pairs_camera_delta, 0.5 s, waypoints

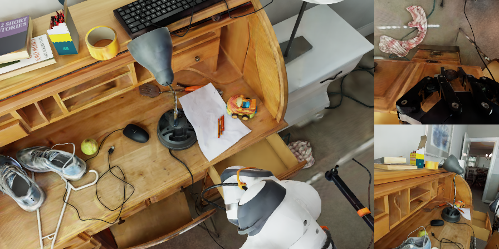R 256 311 1283, 1 24 97, -87 48 -11, 31. Camera 1311, 0 -49 -87

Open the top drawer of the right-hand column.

position x=+25 y=+40 z=-24 rotation rx=-1.2 ry=+0.8 rz=-0.1 grip=-31
